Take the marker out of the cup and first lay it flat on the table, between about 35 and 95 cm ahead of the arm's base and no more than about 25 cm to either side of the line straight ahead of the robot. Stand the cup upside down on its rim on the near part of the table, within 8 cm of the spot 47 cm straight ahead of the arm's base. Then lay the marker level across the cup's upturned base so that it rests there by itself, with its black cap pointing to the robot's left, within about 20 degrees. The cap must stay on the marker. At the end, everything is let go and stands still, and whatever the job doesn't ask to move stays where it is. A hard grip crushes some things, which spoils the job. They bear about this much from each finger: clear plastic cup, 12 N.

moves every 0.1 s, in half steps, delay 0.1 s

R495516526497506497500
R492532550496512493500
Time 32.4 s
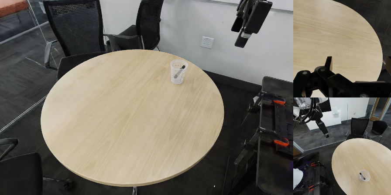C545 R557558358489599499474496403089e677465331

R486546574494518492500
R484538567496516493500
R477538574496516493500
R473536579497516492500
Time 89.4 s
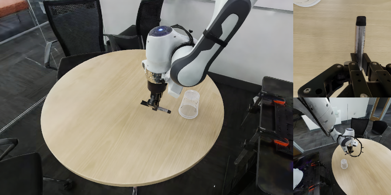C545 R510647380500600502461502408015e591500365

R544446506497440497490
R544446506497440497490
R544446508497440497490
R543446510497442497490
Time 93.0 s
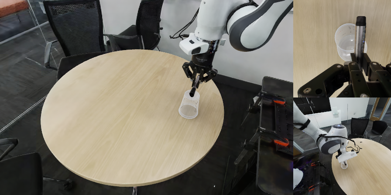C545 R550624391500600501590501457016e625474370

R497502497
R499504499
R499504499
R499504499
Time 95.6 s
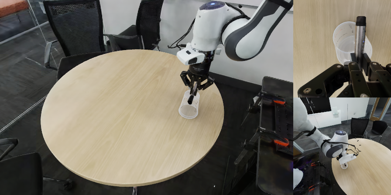C545 R549634390501600499590499457016e619480376

R494512503
R494508503
R494504503
R494502503
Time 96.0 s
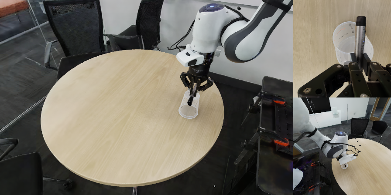C545 R549635389501600499590499457016e618481376

R497502503
hold
hold
hold
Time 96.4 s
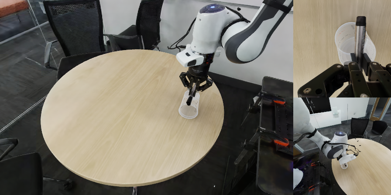C545 R549636390500600500590500456016e618481376

hold
hold
R501500499500498500525
R501500499500498500525
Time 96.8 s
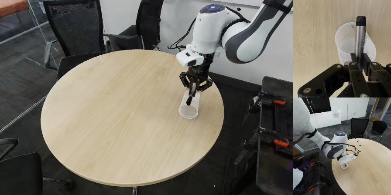C545 R549636390500600500590501456016e618481376

R501500499500500500524
R501500499500500500515
R501500499500500500506
hold
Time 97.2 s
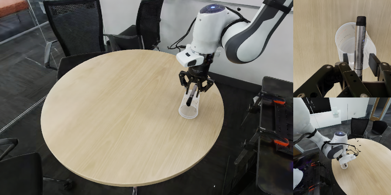C545 R549636390500600501590501456040e618481376

hold
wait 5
R500470500500500500540
R500438500500500500540
R501410501500500500540
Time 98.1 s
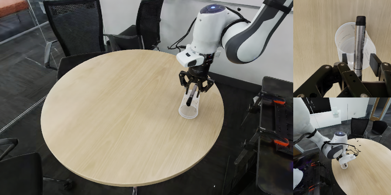C545 R548635390499600500590501456048e619480376

R509388503500498497536
R519378504501498496528
R526378502501496496519
R528410499500496494510
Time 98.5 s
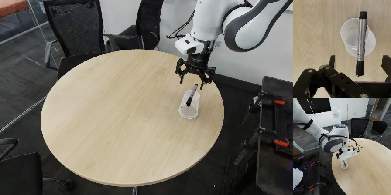C545 R545622390497600500589503455083e624475370

R531444499501496493500
R530472498500496494500
R525488493497498494500
R521492495497498494500
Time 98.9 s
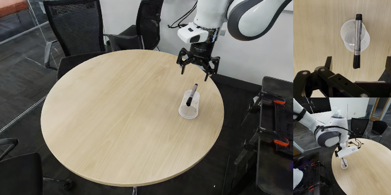C545 R546614391497600502590503456089e629470363

R517490497
R513488498
R508488500
R504492498
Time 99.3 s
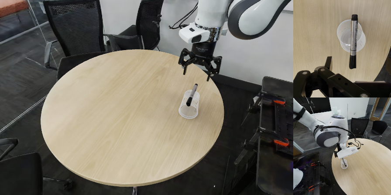C545 R548614390499600500590501456089e630469363

R501496499
hold
hold
hold
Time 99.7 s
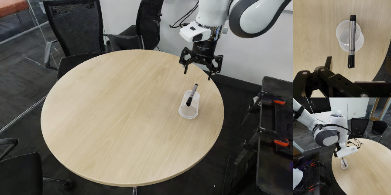C545 R549613390500600501590500457089e630469362

hold
hold
hold
hold
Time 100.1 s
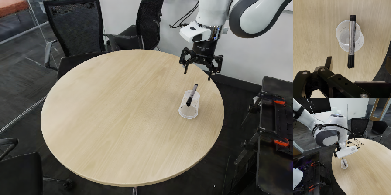C545 R549613390500600501590500457089e630469362

hold
hold
hold
hold
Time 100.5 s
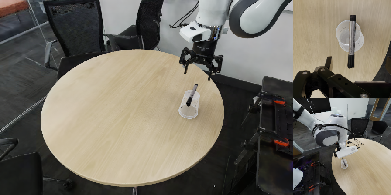C545 R549613390500600501590500457089e630469362

hold
hold
hold
hold
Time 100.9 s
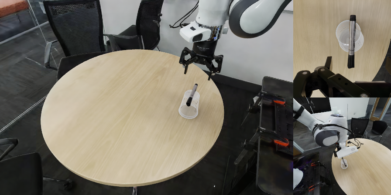C545 R549613390500600501590500457089e630469362

done
